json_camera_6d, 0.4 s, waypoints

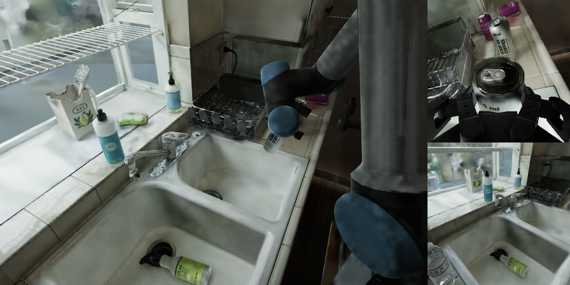R 252 -56 876, 27 -2 96, 81 54 -22, 55. Camera 672, 0 -79 -62
{"arm": {"position": [0.252, -0.056, 0.876], "rotation": [0.516, -0.841, -0.161, 0.812, 0.540, -0.221], "gripper": 0.055}}

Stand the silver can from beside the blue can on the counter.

{"arm": {"position": [0.309, -0.102, 0.984], "rotation": [0.310, -0.937, -0.161, 0.873, 0.347, -0.341], "gripper": 0.055}}
